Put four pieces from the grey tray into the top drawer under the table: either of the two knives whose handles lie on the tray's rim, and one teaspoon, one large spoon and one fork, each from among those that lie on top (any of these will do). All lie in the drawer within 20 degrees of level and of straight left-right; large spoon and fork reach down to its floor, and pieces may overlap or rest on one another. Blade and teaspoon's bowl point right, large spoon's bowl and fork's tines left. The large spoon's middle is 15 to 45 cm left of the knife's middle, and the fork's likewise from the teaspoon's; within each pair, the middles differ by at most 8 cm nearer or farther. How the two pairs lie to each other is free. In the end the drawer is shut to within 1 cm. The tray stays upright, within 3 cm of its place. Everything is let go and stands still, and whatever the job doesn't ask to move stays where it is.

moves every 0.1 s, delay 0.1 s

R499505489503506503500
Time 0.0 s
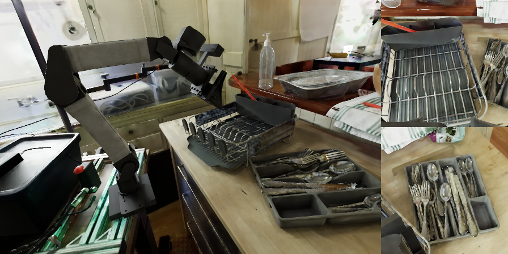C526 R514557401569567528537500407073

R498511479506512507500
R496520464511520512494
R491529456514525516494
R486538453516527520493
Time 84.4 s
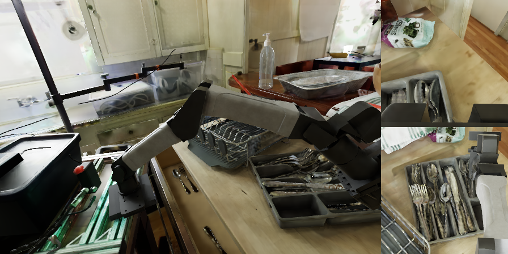C526 R592600323570568480474499404015

R497486488499497498500
R498487491499497498500
R498489494500497498500
R499491497
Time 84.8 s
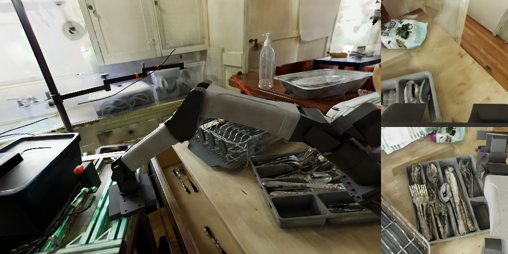C526 R591598320571567480474498403015

R499493499
R500494500
R500495501
R500495500
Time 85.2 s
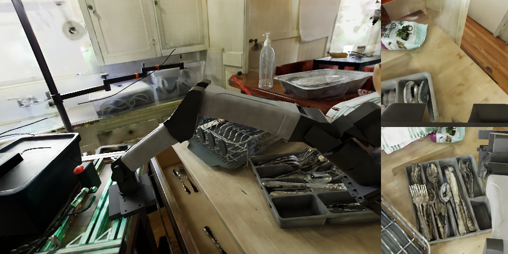C526 R591598319572567481475499403015

R500495500
R500495500
R500495500
R499497500
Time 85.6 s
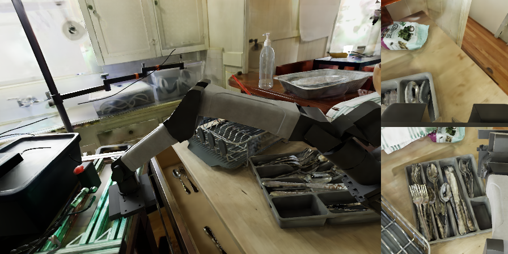C526 R591597319572567482476499403015

hold
R499502500
R499504500
R499504500
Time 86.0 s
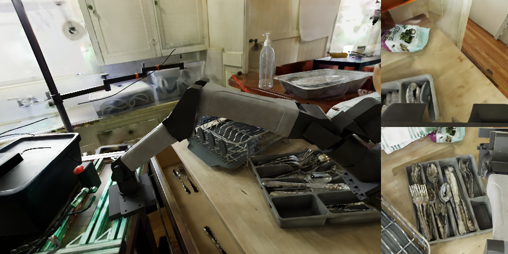C526 R591595319573566482476499403015

R499504500
R499504500
R499504500
R500503500
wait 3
R502501503500499500495
R503501507500498500495
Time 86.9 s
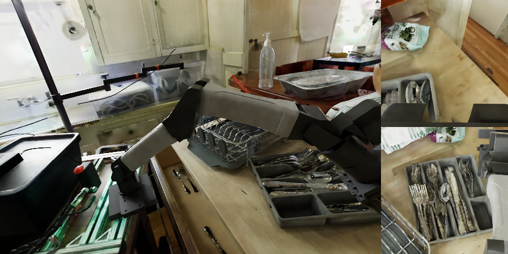C526 R591596319572566482476499403015

R505502513500497500500
R507503518500495500500
R508506522500494500500
R510507527500492500500
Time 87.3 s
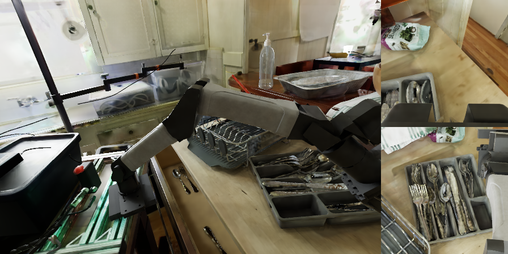C526 R591596321573566483478499402010

R510511526500493500500
R509514522500494500500
R508517516500495500500
R506521511500497500500
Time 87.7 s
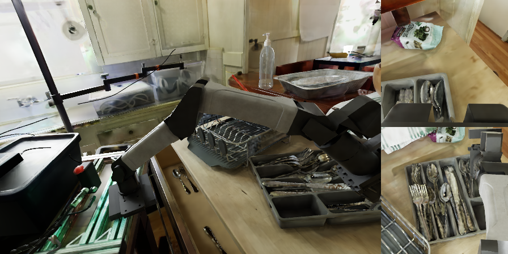C526 R593596326574566487483499401010

R505524508
R504527507
R505523506
R506522506
